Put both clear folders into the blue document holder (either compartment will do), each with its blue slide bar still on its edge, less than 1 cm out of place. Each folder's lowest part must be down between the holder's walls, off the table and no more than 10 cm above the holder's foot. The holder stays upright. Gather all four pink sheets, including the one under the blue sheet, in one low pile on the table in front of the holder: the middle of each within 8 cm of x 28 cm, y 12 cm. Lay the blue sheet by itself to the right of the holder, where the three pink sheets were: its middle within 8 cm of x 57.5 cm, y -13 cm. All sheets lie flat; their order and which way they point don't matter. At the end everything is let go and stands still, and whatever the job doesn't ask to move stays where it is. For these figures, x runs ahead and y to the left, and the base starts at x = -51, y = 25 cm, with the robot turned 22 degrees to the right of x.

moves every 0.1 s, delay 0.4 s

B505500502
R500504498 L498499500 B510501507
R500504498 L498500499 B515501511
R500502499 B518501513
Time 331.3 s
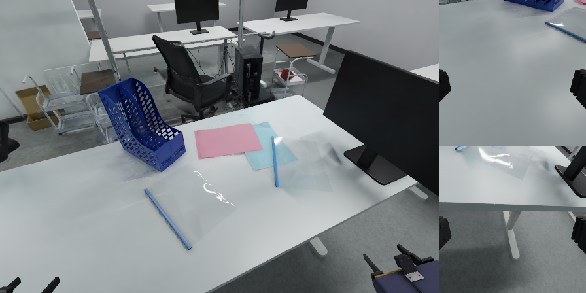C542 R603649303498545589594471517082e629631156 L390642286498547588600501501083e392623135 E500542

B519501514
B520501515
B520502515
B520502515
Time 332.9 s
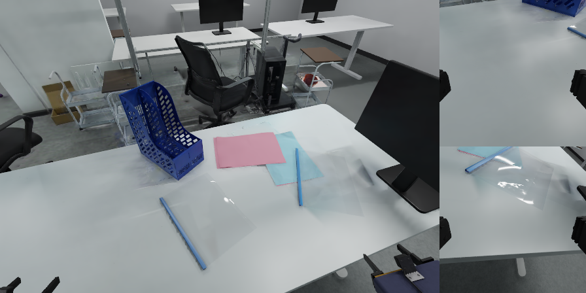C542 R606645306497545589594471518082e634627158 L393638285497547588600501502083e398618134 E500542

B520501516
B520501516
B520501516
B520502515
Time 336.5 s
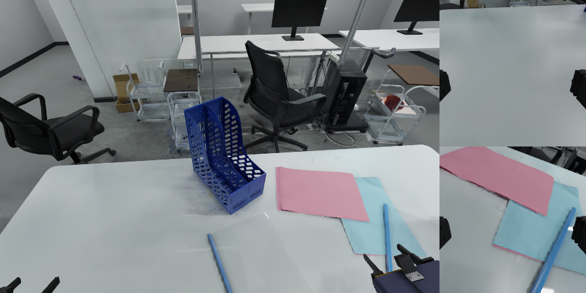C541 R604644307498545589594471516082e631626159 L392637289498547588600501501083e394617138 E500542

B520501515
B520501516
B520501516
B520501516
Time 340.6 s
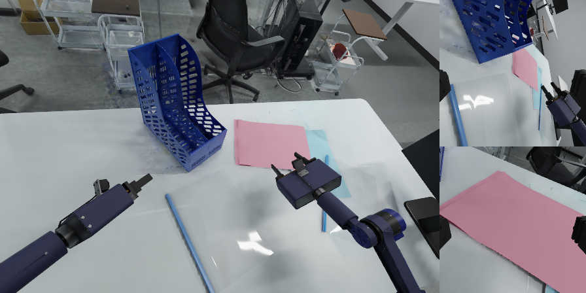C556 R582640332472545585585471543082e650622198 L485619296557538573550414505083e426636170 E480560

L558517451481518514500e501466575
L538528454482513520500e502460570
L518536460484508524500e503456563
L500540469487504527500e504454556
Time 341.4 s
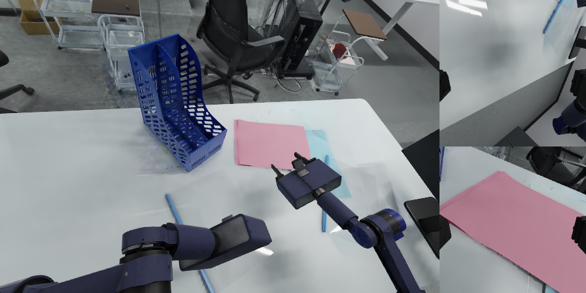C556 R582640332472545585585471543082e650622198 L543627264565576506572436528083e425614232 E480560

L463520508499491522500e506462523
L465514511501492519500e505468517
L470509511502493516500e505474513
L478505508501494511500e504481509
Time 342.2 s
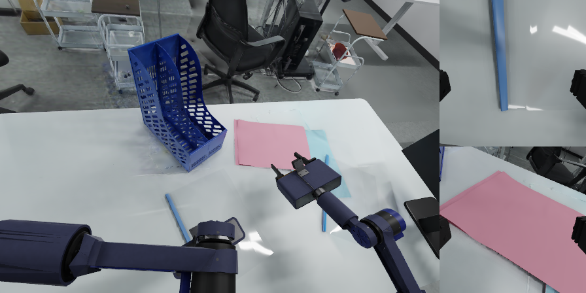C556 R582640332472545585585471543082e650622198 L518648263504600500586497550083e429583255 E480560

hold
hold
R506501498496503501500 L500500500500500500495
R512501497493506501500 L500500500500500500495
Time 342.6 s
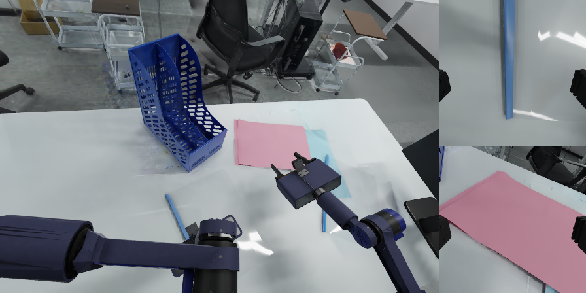C556 R582640332472545585585471543082e650623199 L516648264500600500585500552083e430581256 E480560

R523502495486511502490 L500499500500500500485
R532503492480515504490 L500500500500500500487
R535501492479516504487 L500500499500500500482
R535501492479517504490 L500500500500500500486
R535501492479517504487e485517545 L500500500500500500481
R535501492479517504490 L500500500500500500485
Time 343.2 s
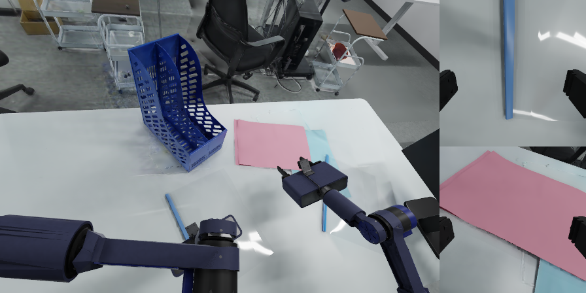C556 R589642330481558579591480536076e647625202 L516648264500600500585500552071e430581256 E480560

R535501492479517504487 L500500500500500500481
R534501492479516504491 L500500500500500500486
R534501492478516504488 L500500500500500500493
R535501491478517504490
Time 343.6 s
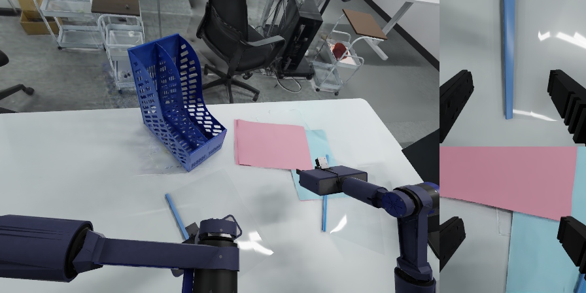C556 R604644326495581559599494516061e641632218 L516648264500600500585500552048e430581256 E480560

R534500492479517503487
R533501492479516503490e524485535
R525500494485512503492e527484522
R518500496490507502495
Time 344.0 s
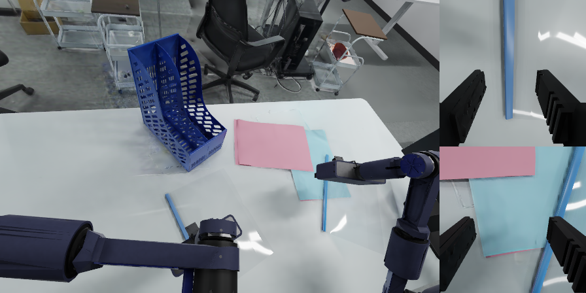C556 R619645322501596529600502492046e640633239 L516648264500600500585500552034e430581256 E480560

R508500498495503501500
Re506497501
Re505498499
hold
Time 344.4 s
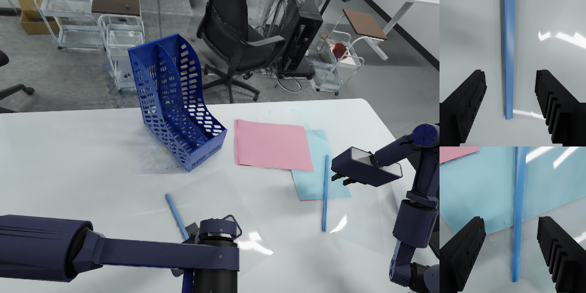C556 R632646319500600504596501471034e647629252 L516648264500600500585500552033e430581256 E480560

hold
hold
R502504504 L499505500
R503509508 L499510500
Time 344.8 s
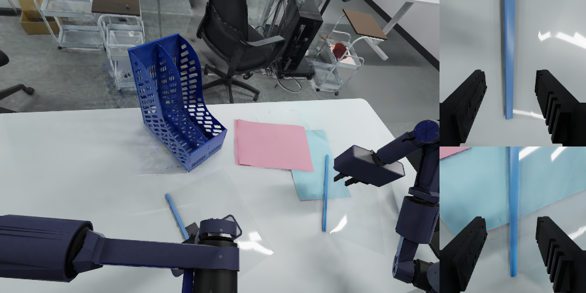C556 R633645319500600501595501469033e649627253 L516648264500600500585500552033e430581256 E480560

R505517515e516491500 L498522501499501500500
R507523522e520488501 L497531501
R506525516 L498528500
R503525508 L499522500
R501518503 L500512500
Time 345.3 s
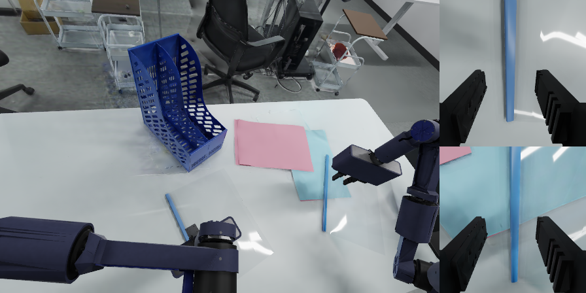C556 R633648322499600501595501469033e649627253 L516652263500600500586500551033e430582256 E480560

R500511500e510495496 L500504500
R500505500e510494497
hold
hold
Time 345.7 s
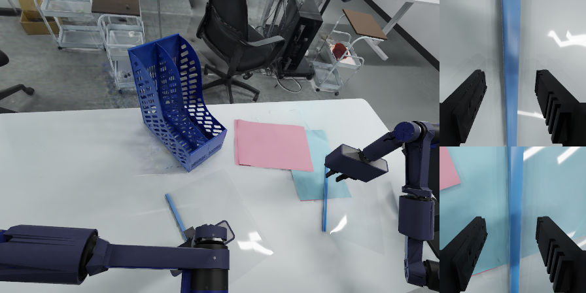C556 R635658328500600501595501469033e654625252 L515662264500600499586500551033e429586254 E480560

hold
R500502500 L500502500
R499504500 L500505500
R499509500 L501508500
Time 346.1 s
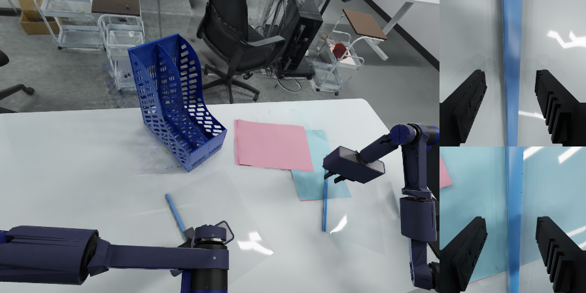C556 R635660327500600501595500469033e656624251 L515662264500600499586501551033e429586254 E480560

R500512500e506497495 L501510500
R500510499e508496496 L500507500
R501506499 L500504500
R500503500500500500467 L500502500500501500467
R500501500500500500467 L500501500500501500467
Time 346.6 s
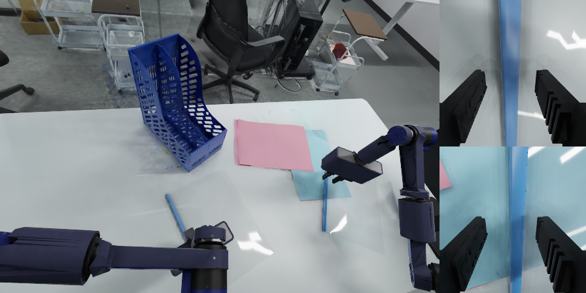C556 R635662328500600501595501469033e656624250 L515665264500600499586500551033e429587253 E480560

R500500500500500500480 L500501499500500500476
R500500500500500500486 L500501499500500500478
R500500500500500500486 L499501500500500500479
R500500500500500500486 L499501500500500500479
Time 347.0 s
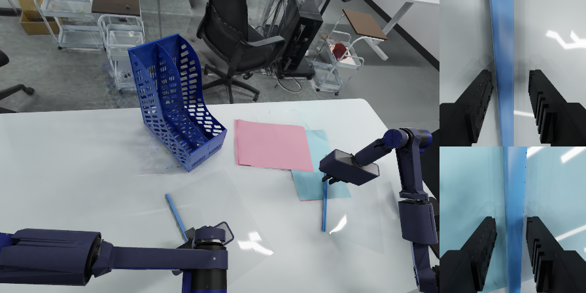C556 R635665328500600501595501469017e658623249 L516666264501600500586499550023e430588253 E480560

hold
hold
hold
hold
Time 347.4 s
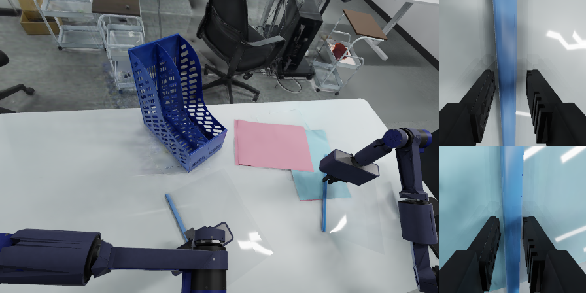C556 R635665328500600501595501469015e658623249 L516666264500600500586500551021e429588253 E480560

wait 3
L500500500
hold
L500499500
hold
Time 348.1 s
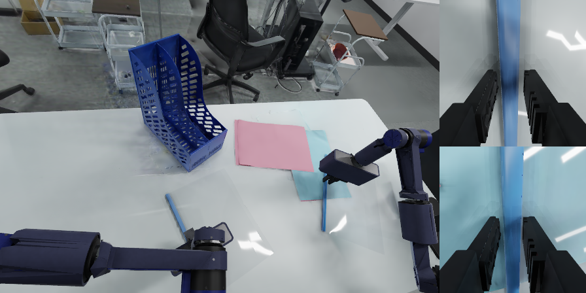C556 R635665328500600501595501469015e658623249 L516666264500600500586500550017e429588253 E480560

hold
R502492499 L501493498
R503485497 L503485496
R504471496 L507471495500499499490
R504460495501500500490 L510459494499498497490
R493456502506499504490e514488509 L514453496498493490490
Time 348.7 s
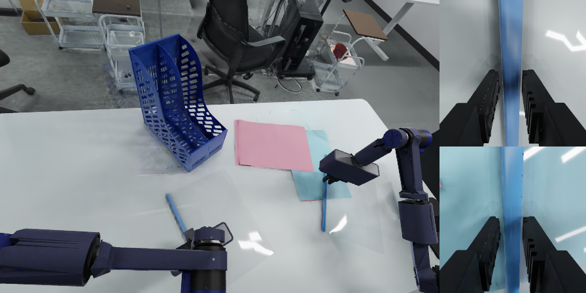C556 R635664328500600501595501469015e658623250 L515665264500600500586500551015e429587253 E480560

R483457508509498507490e513489509 L517451499497488484490
R471457515513496510490 L518450502495485480490
R460457520517495513490 L519449503495483478490
R456457522518495515490e490506507 L519449504495482477490
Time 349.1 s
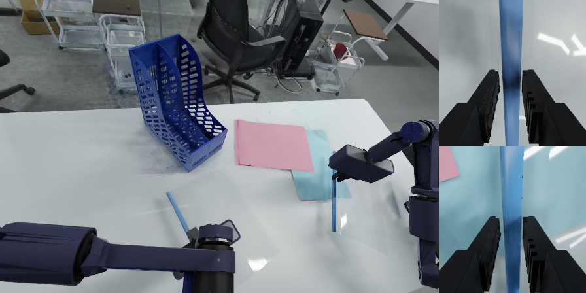C556 R635651326498600503595503469015e660621252 L519652262505600499584497554015e429584255 E480560

R455457523518496515490e491504506 L519449504495483477490
R457458520518494514490 L516452507495483477490
R458459518518493515490 L513454510495483476490
R463463513517490514490 L509458514495483476490
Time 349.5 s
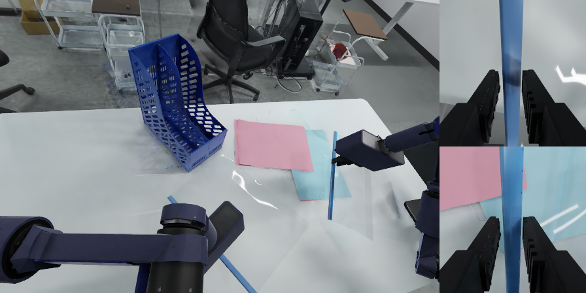C556 R622633332481596522595524478015e659621256 L527630262534594497565478572015e420587254 E480560

R467466507517487513490 L506461518494483477490
R472470500515484513490 L502466523494483477490e503546462
R476473495514482512490 L499469526495482477490e512551453
R480476490514479511490e496505491 L498472526494482477490
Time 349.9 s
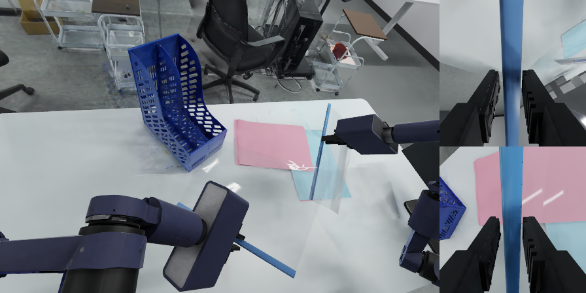C556 R604615340458581542588548496015e652624258 L534610266565576505534466588015e412596248 E480560

R482478487514477511490e499502493 L498471527494483477490
R483479486514477510490 L496473529494483477490e532537447
R483478485514477510490 L495475530495482476490e545536439
R483478485514477510490 L495481530494482476490
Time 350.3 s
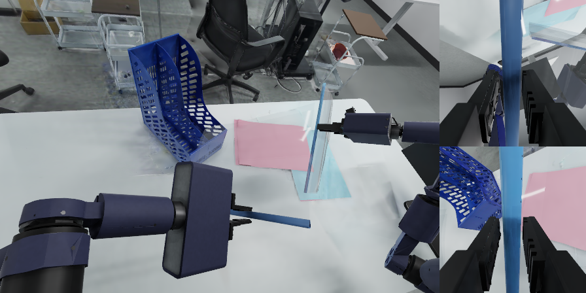C556 R592603339433560544574560531015e646628257 L535595276584551520498467594015e413613233 E480560

R483478485514477510490 L492486533494483477490
R483478485513476510490 L492491530495485480490e549510448
R484478485513476510490 L493494526496487483490e555504450
R482480486514476510490 L497497514496493489490
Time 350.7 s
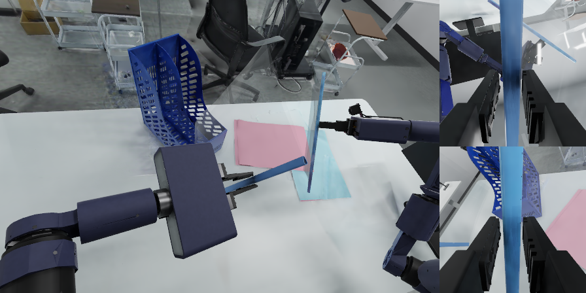C556 R585593333413541528548558566015e644628257 L533583289589522540464480591015e425626213 E480560

R481481487514476510490 L499499504498498496490
R478485491513476511490 Le520496489
R476489495512476512490 Le523495488
R472493499511476512490e484487531
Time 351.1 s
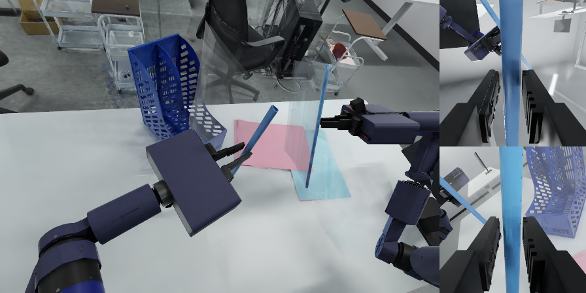C556 R578584327403524501512546588015e640627265 L530579300582502557443498582015e442631195 E480560

R469496502511476512490e483484533
R467500505511476513490
R466502506510476513490 Le513497493
R474501505507482509490e483479529 Le513497493
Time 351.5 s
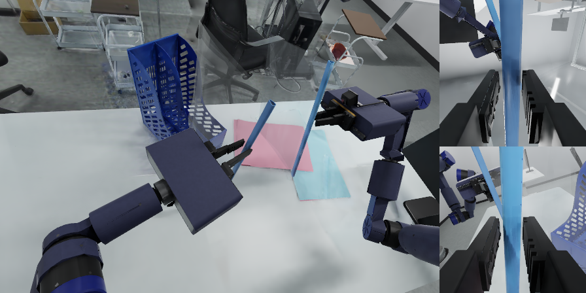C556 R568579323405510469473527592015e633623278 L529579301581500558442500581015e449629191 E480560

R482500503505488506490e498481521
R493501502502495502490
R498499501
hold
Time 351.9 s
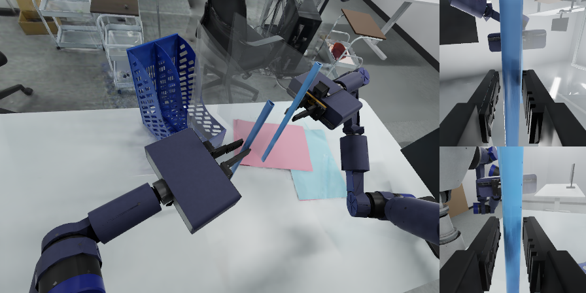C556 R554579324421501439439505579015e622616291 L529579301581500559441499581015e450629190 E480560

hold
hold
hold
hold
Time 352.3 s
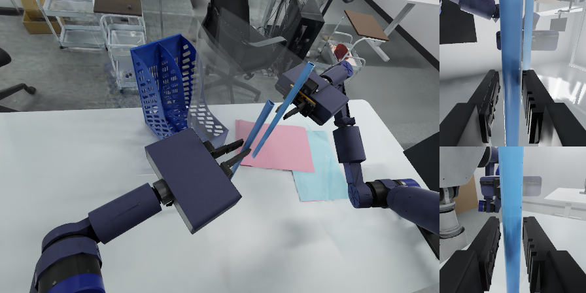C556 R551579325425500434434500575015e621612296 L529579301581500558442499581015e451629190 E480560

R494500507 L494500509500499500490
R487500514 L489500517
R474500527 L479500532501497500490
R463500538e481467531 L471500545501495500490
R459498542e477459535 L468499551500494500490
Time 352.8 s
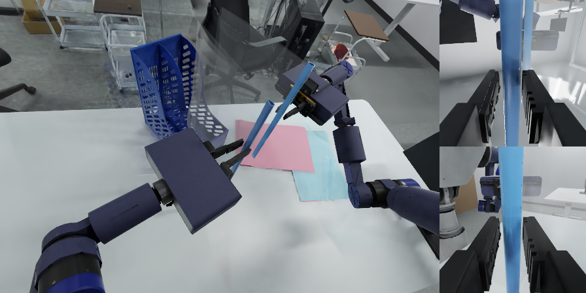C556 R551579326425500434434500575015e621611297 L529579302581501558442500581015e451629190 E480560

R459498544 L468499551500495501490
R462504537500501500490 L471505545501495501490
R467511530500502500490 L474510540501496500490
R477524519500503500490 L482524528500497500490
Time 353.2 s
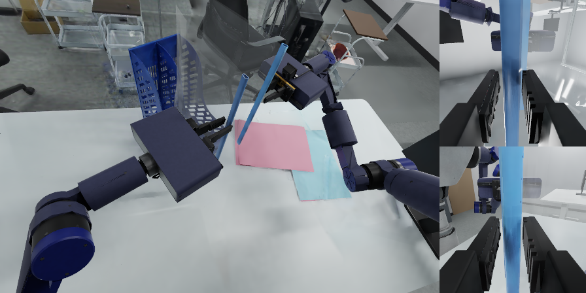C556 R539580338425500434434500575015e613602305 L519579316578500563437500578015e446628199 E480560

R484534510500505500490 L487532518
R490544502499506500490 L494545507
R494549497499507500490 L498550502
R496547497500506500490 L500548500e481508490
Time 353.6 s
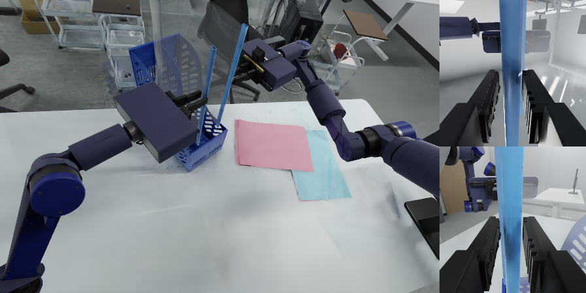C556 R524584353423500436436499577015e601587315 L507583334573500568432499573015e439626209 E480560

R498542497500504500490 L499542500e481506493
R499532498 L499535500
R499526499 L499528499
R499516500 L500518499
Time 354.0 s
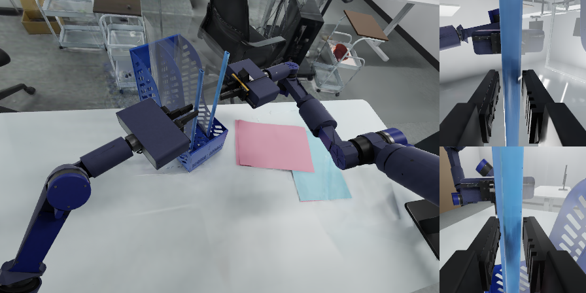C556 R520602353418500443443500582015e600591313 L505601338573500568432499573015e433629207 E480560

R500509500 L500512500
R500504500500500500530 L500505500500500500530
R500500500500500499530 L500501500499500500530
R500500500500500500522 L500501500500500500522
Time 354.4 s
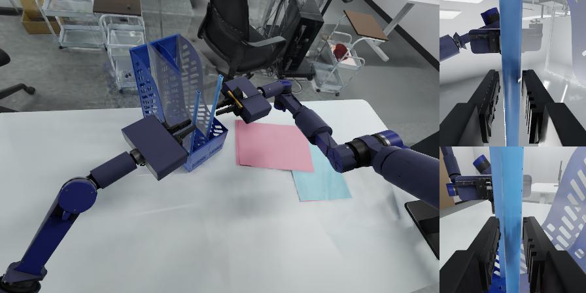C556 R520615353416500445445500584015e599593312 L505614338573500569431499573015e428630205 E480560

R500501500500500500505 L500500500500500500505
hold
hold
hold
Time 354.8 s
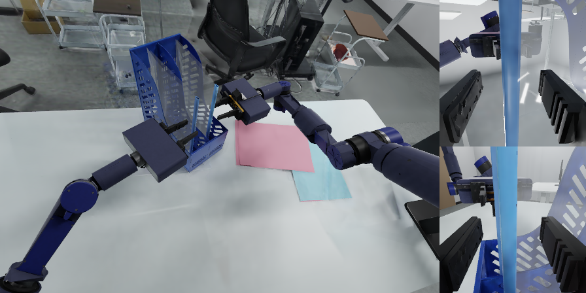C556 R520616353417500445445499583041e597591312 L505617338573501569431499573041e428631205 E480560

hold
hold
hold
hold
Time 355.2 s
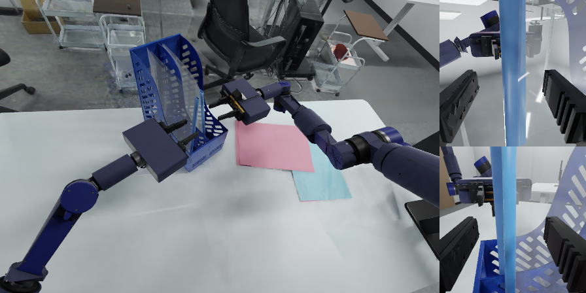C556 R520617353416500445445500584043e597590313 L505617338573501569431500573044e428631204 E480560

R510498505 L493500492
R520497510 L486501483
R535496515500501498500 L470502472
R547495518501501496500 L456502464
R544506509504504487500 L446503465
R536515498506506480500 L443503469
R533526479507506475500e570558455 L441502471
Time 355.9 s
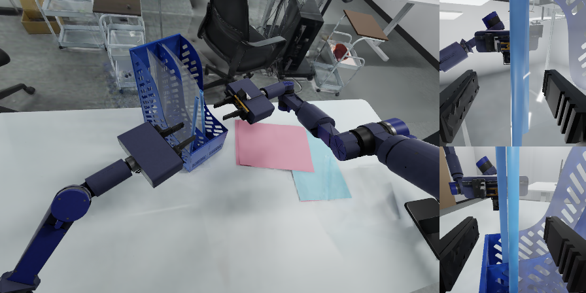C556 R526617356417501445445500583043e599587315 L501616332573501568432499573044e425632199 E480560

R534529479508507472500e561535462 L442502471
R533528483509507472500 L442502471
R531527485509507473500 L442501471
R531526485509508473500 L445501473
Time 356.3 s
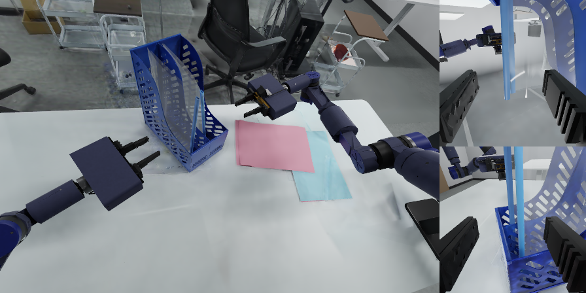C556 R542619359416522451451506587043e617594310 L479617318573501568432499573044e412636184 E480560

R532526485508508473500 L450502475
R532526485508507473500 L468501484
R532525485509507472500 L485501493
R532524485509507472500 L496500498
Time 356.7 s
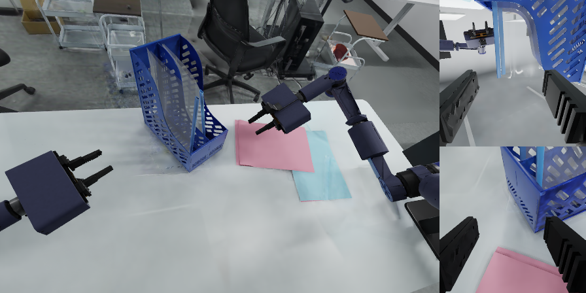C556 R555630352428560466466511593043e640601299 L454617306573501568432500573044e398636171 E480560

R531524485508507473500
R531524485508507473500e505499496
R531523485508507473500e499503498
R522517489506505480500
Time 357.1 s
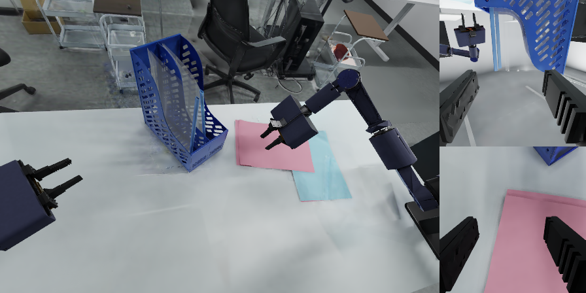C556 R568641346455588483482510598043e653598293 L443617300573501568432500573044e392634165 E480560

R514511493504503487500
R507505497502502494500
R501501499
hold
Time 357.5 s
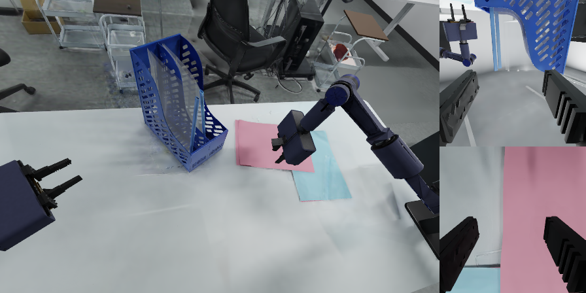C556 R581651340491600498496502600043e656597292 L443617300573501568432500573044e392634165 E480560

hold
R499504499
R498508499
R496519498500502500500
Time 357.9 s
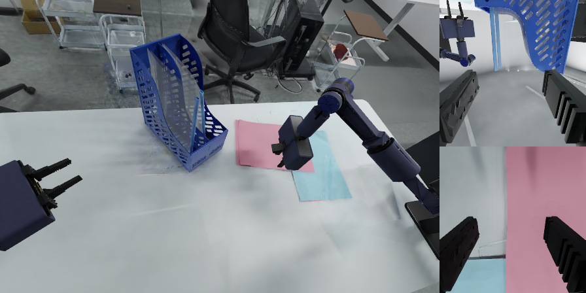C556 R584653339499600500498500600043e655597292 L443617300573501568432500573044e392634165 E480560

R494528496500504500500
R496526496
R499520499
R500513500
R500508499
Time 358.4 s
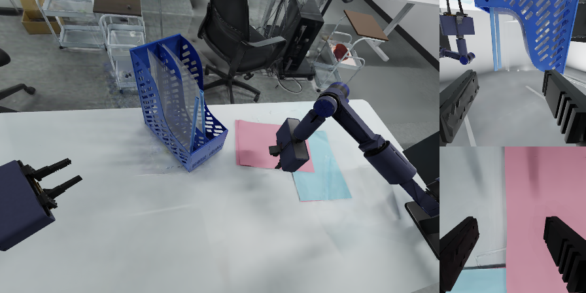C556 R583658339499600501500499600043e654599291 L443617300573501568432500573044e392634165 E480560

R500504500500500500460
R500501500500500500460
R500500500500500500469
R500500500500500500486
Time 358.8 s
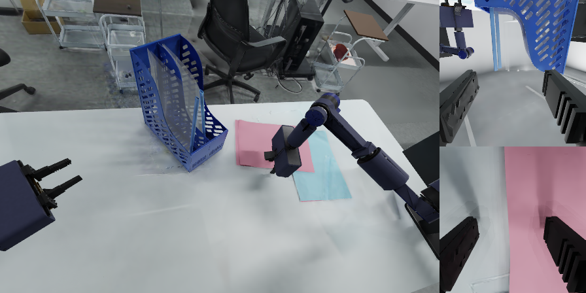C556 R582665338499600501502499600043e654602289 L443617300573501568432500573044e392634165 E480560

R500500500500500500492
R500500500500500500492
R500500500500500500492
hold
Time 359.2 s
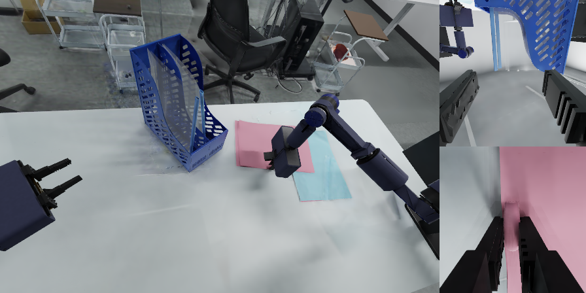C556 R582666338499600501502499600008e653602288 L443617300573501568432500573044e392634165 E480560

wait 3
R500494494
R499487488
R499480475500499500492
R499476464500498500492
R499485450500495500492
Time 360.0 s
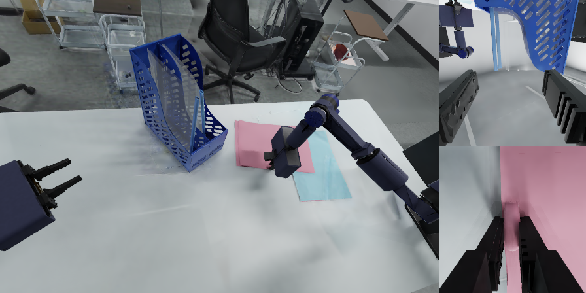C556 R582665338499600501502499600008e654602288 L443617300573501568432500573044e392634165 E480560

R499494440500494500492
R499499434499493499492
R498500435500493499492
R492500439500494500492
